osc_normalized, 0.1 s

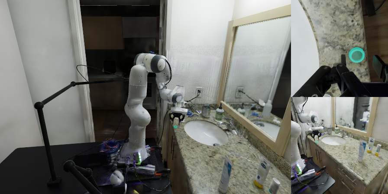R 369 265 42, -3 -1 -100, -94 34 3, 50. Camera -60 -880 704, 13 94 -33, 99 -13 0

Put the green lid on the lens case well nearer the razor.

[0.002, 0.002, 0.003, 0.000, 0.000, 0.000, -0.13]
